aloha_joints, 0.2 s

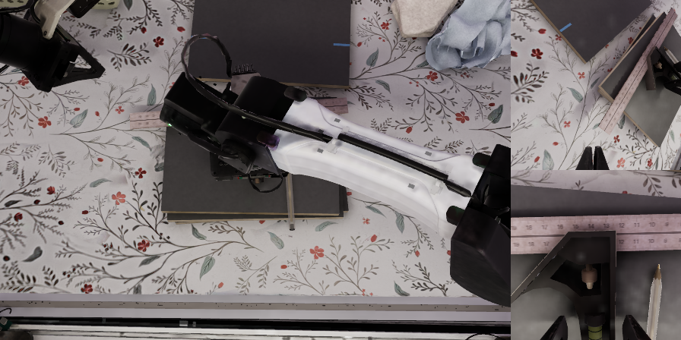R joints 62 136 119 -66 13 55, 269 16 59, 23 1 -97, 8 -100 1, 46. L joints -13 105 81 -50 35 24, 361 220 127, 8 -61 -79, -68 -61 40, 0. Camera -7 -1 875, 30 1 -95, 1 -100 -1
[-0.224, 1.840, 1.406, -0.876, 0.607, 0.426, 0.00, 1.081, 2.368, 2.076, -1.160, 0.221, 0.968, 0.48]

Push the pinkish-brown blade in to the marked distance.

[-0.224, 1.840, 1.406, -0.876, 0.607, 0.426, 0.00, 1.086, 2.365, 2.068, -1.151, 0.228, 0.971, 0.48]
